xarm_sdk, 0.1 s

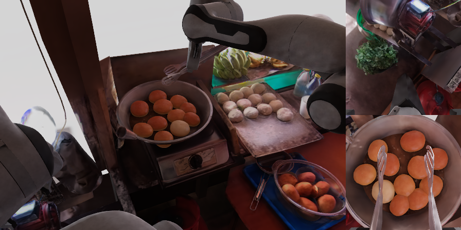R 620 41 415, 6 14 -99, 96 -29 1, 55. L 154 512 408, 0 -1 -100, 75 -66 0, 78. Camera -242 279 983, 72 -15 -67, -20 -98 0
right.set_servo_cartesian([619.7, 40.9, 414.8, 179.1, -8.8, 73.1])
right.set_gripper_position(602)
left.set_servo_cartesian([154.1, 512.0, 407.6, 179.8, 0.2, 48.7])
left.set_gripper_position(850)

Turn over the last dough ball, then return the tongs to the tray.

right.set_servo_cartesian([622.8, 41.4, 409.1, 180.1, -7.9, 74.9])
right.set_gripper_position(589)
left.set_servo_cartesian([154.1, 512.1, 407.6, 179.7, 0.2, 48.8])
